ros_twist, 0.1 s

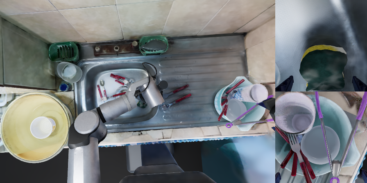R 230 -415 353, 14 -31 -94, -91 -42 0, 102. L 322 33 40, -7 4 -100, -45 -89 0, 76. Camera 331 70 871, 5 0 -100, -7 -100 0

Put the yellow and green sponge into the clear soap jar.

right_twist: {linear: {x: 0.000, y: 0.000, z: 0.000}, angular: {x: 0.00, y: 0.00, z: 0.00}}
right_gripper: {position: 0.103}
left_twist: {linear: {x: 0.002, y: 0.002, z: -0.046}, angular: {x: 0.00, y: 0.00, z: 0.02}}
left_gripper: {position: 0.076}
